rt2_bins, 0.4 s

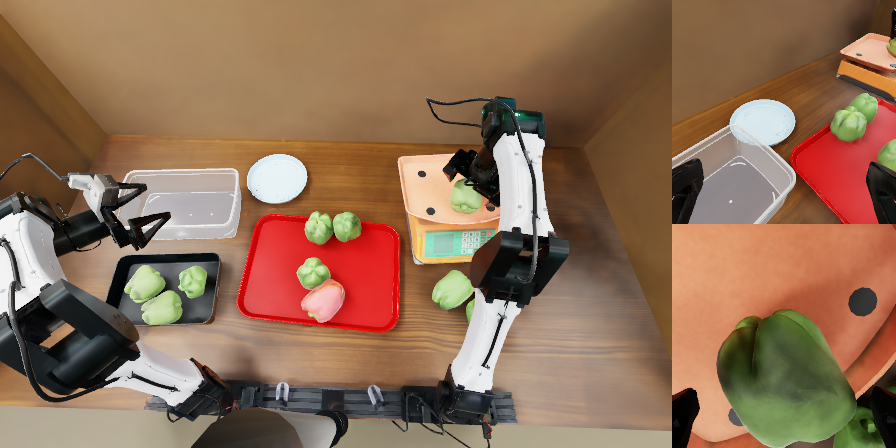R 458 -321 185, 14 -7 -99, -65 -76 -4, 95. L 338 369 289, 68 -67 -29, -70 -72 3, 93. Camera -4 -12 845, 48 2 -88, 3 -100 0

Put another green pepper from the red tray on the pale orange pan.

0 100 180 179 115 97 184 1 128 128 128 128 128 128 5
